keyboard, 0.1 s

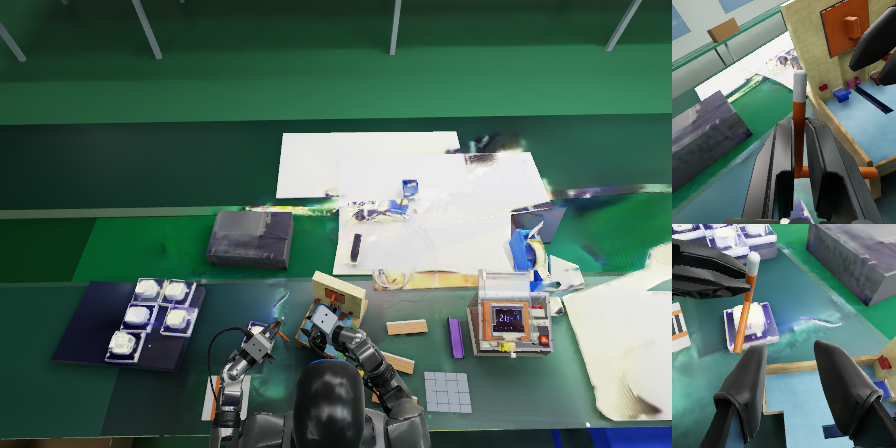R -90 1021 381, -81 40 42, 47 2 88, 31. L -170 1018 377, 57 13 81, 74 37 -57, 7. Camera 1178, -1 82 57, 100 1 0

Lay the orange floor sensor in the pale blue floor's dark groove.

R> d1 f1 L> a1 r5 w4 i2 q1 l2 x7
